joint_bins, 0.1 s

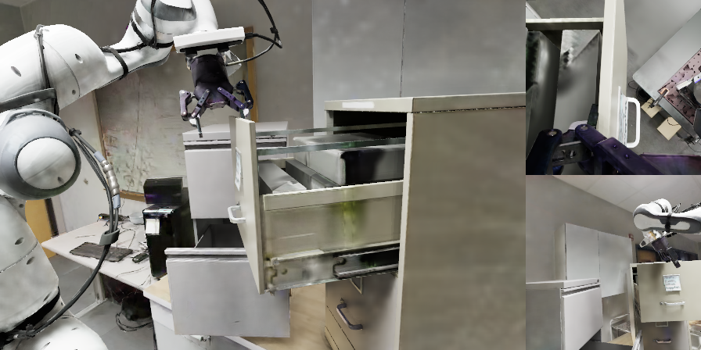R joints -2 -12 2 -74 -33 50 -61, 324 -141 717, -26 -42 -87, -70 71 -13, 88. Camera -166 -561 772, 81 54 -23, 55 -84 -5

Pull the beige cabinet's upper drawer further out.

129 125 129 125 129 127 129 255
